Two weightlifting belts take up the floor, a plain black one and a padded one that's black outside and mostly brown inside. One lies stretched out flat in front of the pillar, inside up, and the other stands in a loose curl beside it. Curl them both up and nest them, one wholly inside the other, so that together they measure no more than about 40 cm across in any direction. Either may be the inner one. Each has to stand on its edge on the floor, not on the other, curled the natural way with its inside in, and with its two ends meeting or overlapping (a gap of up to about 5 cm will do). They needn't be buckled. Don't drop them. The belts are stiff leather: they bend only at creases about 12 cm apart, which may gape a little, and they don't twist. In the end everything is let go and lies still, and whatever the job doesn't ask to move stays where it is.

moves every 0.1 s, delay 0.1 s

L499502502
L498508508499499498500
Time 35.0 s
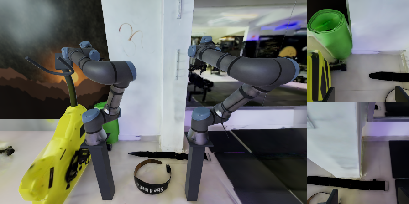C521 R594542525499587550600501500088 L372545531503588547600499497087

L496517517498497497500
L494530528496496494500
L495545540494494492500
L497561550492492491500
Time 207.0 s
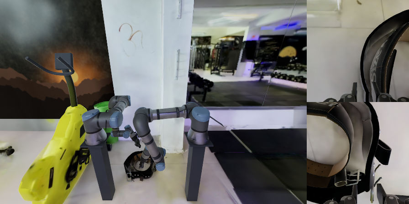C521 R459759472464592513496512401033 L450768552546588489495490401025

R521491509 L493490502
R521492509 L493490502
R518493508 L494492502
R518493508 L493492502
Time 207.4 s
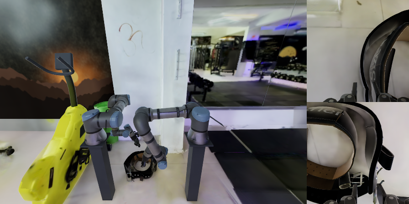C521 R464757475464592513496512401033 L448765553546588489495490401025

R519494509 L493492502
R520493510 L492491502
R521493510 L492491502
R522494510 L492491502
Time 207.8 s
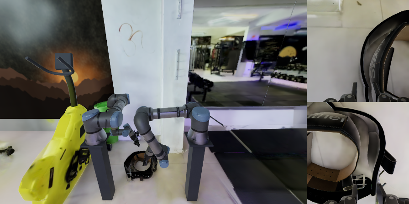C521 R468755477463592513496512401033 L446763553546588489495490401025

R522494510 L492491502
R523494510 L492491502
R520496509 L493492502
R521497509 L493492502
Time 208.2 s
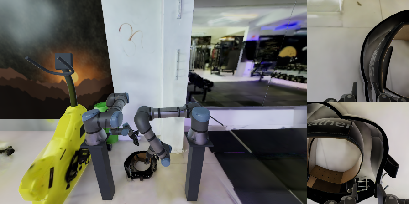C521 R473753479463592513496512401033 L445761553546588489495490401025

R521498510 L492492502
R522498510 L492492502
R523499511 L492491502
R523499511 L492491502
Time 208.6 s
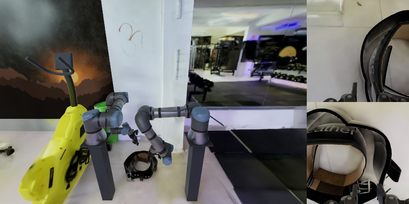C521 R477752481463592513496512401033 L443759554546588489495490401025

R524499512 L492491502
R524499512 L491491502
R521499510 L492492502
R521499510 L492492502
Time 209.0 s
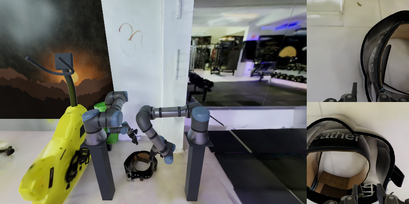C521 R482751484463592513496512401033 L441757554546588489495490401025

R521499510 L493492502
R522499511 L492492502
R523499511 L492492502
R523499511 L492491502
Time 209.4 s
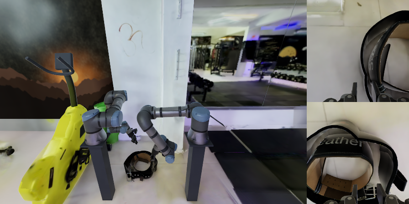C521 R487751487463592513496512401033 L440755554546588489495490401025

R523499511 L492491502
R523499511 L492491502
R521500510 L493492502
R521500510 L493492502
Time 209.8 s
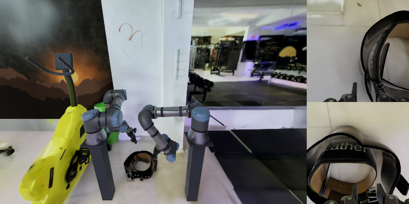C521 R492750490463592513496512401033 L438753555546588489495490401025

R521499510 L493492502
R522499511 L492492502
R523499511 L492491502
R523499511 L491491502
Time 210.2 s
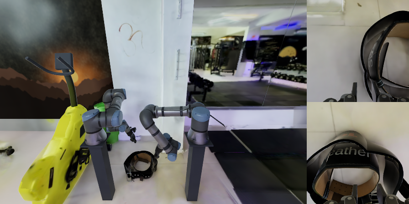C521 R496750492463592513496512401033 L436751555546588489495490401025

R524499511 L491491502
R524499511 L491491502
R521499510 L493492502
R521499510 L493492502
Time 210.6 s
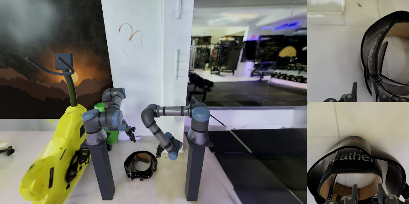C521 R502749495463592513496512401033 L434749555546588489495490401025

R521499510 L493492502
R521499510 L492492502
R522499510 L492491502
R523499511 L492491502
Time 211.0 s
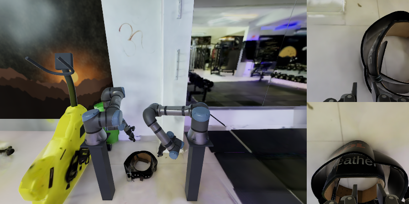C521 R506749498463592513496512401033 L433747556546588489495490401025

R523499511 L492491502
R523499511 L492491502
R521499509 L493492502
R519499508 L493493502
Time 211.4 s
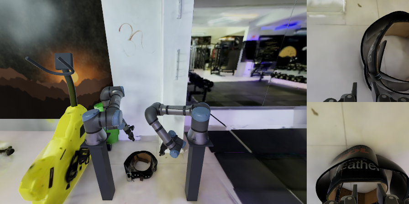C521 R511748501463592513496512401033 L431745556546588489495490401025

R518499508 L493494502
R517500507 L494494502
R515500507 L494494501
R514500506 L495495501
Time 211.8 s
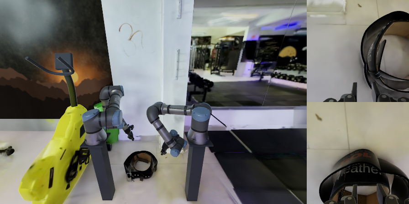C521 R515748503463592513496512401033 L430743557546588489495490401025

R512499506 L495495501
R511499505 L496496501
R510499505 L496496501
R509500504 L496496501
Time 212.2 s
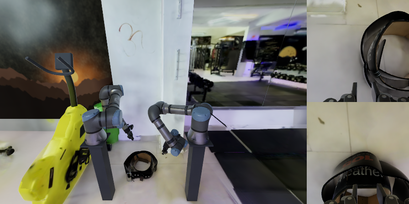C521 R518747504463592513496512401033 L429742557546588489495490401025

R508500504 L497497501
R508500503 L497497501
R507500503 L497497501
R506500503 L497498501
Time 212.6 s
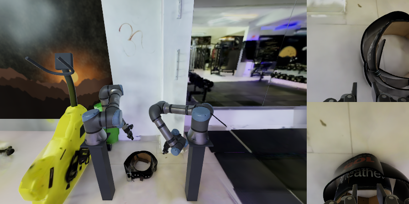C521 R520747505463592513496512401033 L428741557546588489495490401025

R506500503 L497498501
R505500502 L498498501
R505500502 L498498501
R505500502 L498498501
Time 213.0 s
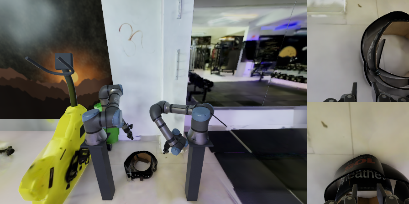C521 R521747506463592513496512401033 L428741557546588489495490401025

R504500502 L498498501
R504500502 L498498501
R504500502 L498499500
R504500501
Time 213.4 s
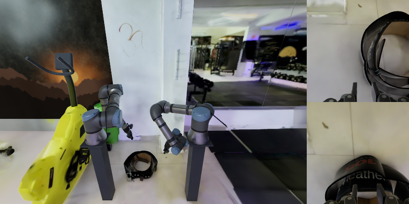C521 R522747506463592513496512401033 L427740557546588489495490401025

R504500501 L499499500
R504500501
R504500502 L499499500
R504500501
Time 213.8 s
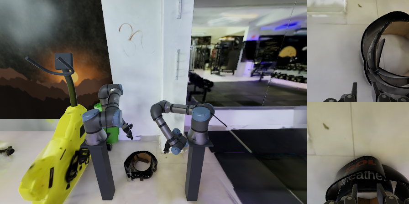C521 R523747507463592513496512401033 L427740557546588489495490401025

R503500501
R502501500
hold
hold
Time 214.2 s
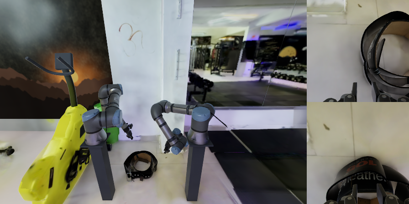C521 R523747507463592513496512401033 L427740557546588489495490401025

hold
hold
hold
hold
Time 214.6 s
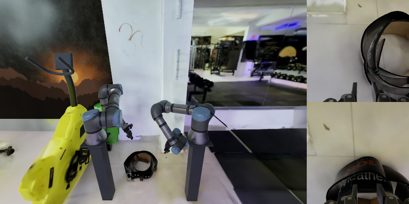C521 R523747507464592513496512401033 L427740557546588489495490401025

hold
hold
hold
hold
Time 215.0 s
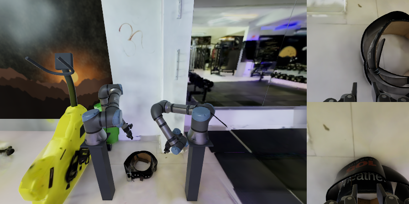C521 R523747507464592512496512401033 L427740557546588489495490401025

hold
hold
hold
hold
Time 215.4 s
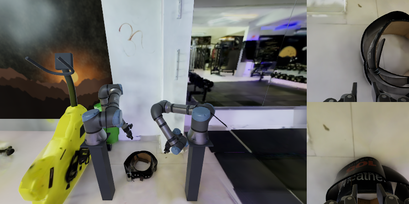C521 R523747507464592512496512401033 L427740557546588489495490401025

done
